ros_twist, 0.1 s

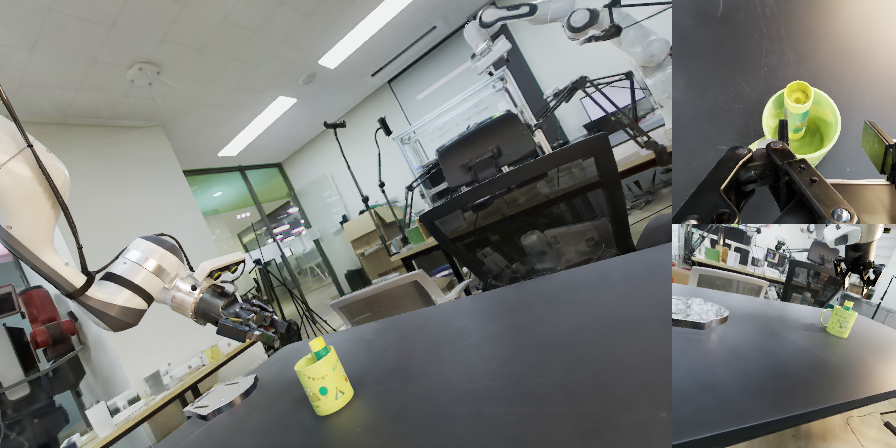R 595 72 150, 28 -64 -72, -92 -39 0, 59. Camera 179 -490 261, 80 60 5, 55 -71 -44

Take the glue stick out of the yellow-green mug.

twist: {linear: {x: -0.004, y: 0.002, z: 0.001}, angular: {x: 0.00, y: 0.00, z: 0.00}}
gripper: {position: 0.058}
